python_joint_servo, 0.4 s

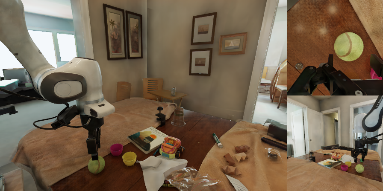R joints -7 -9 11 -162 1 154 34, 364 18 90, 0 -1 -100, 52 85 -1, 67. Camera 197 -440 443, 64 72 -27, 74 -67 0
arm.servo_j([-0.130, -0.149, 0.189, -2.835, 0.017, 2.687, 0.600])
arm.gripper.move(0.067)

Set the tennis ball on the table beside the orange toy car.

arm.servo_j([-0.123, -0.128, 0.189, -2.842, 0.039, 2.716, 0.611])
arm.gripper.move(0.088)
